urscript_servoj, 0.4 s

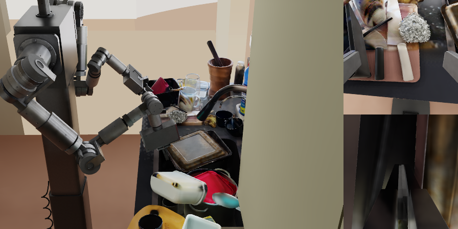R joints 129 -94 -109 -81 9 105 -84, 477 -148 2, 23 6 -97, 93 27 24, 0. L joints -87 -107 165 -123 57 113 -43, 403 150 151, 69 6 -72, 8 -100 0, 80. Camera 486 -1777 1131, 1 87 -49, 100 -1 0
servoj([2.2458, -1.6386, -1.9035, -1.4113, 0.1502, 1.8257, -1.4686]) # right
rq_move(255) # right
servoj([-1.5108, -1.8721, 2.8745, -2.1410, 0.9973, 1.9659, -0.7566]) # left
rq_move(0) # left

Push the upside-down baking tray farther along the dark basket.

servoj([2.2662, -1.6699, -1.9585, -1.3733, 0.1496, 1.8289, -1.4022]) # right
servoj([-1.5078, -1.8633, 2.8710, -2.1470, 0.9980, 1.9531, -0.7639]) # left
